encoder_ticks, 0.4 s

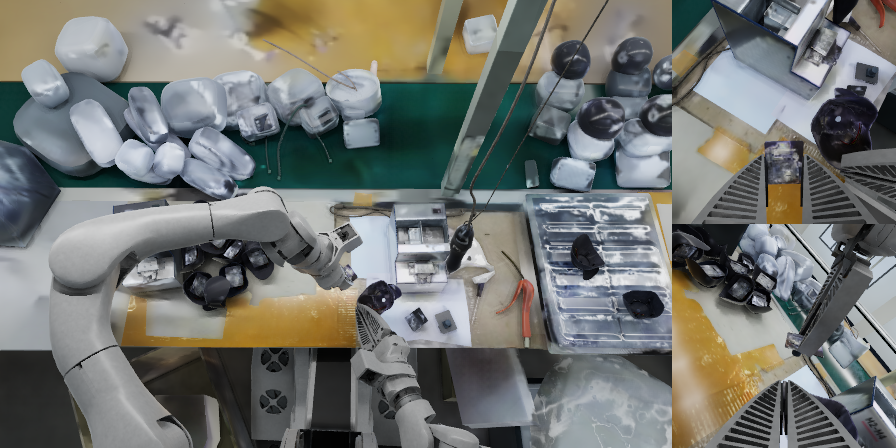R joints -102 -72 -51 -161 6 -50 -38, 353 -58 131, 82 36 -44, 57 -52 64, 3. L joints -15 39 105 -113 -127 56 29, 424 -11 157, 11 -29 -95, -82 -57 8, 37. Camera 73 -6 1263, 40 2 -92, 5 -100 0
891,1232,1463,213,2114,1484,1618,3,1873,2491,3243,762,607,2687,2383,37

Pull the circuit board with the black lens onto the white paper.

689,1083,1671,222,2256,1642,1473,0,1873,2490,3243,762,607,2687,2383,31
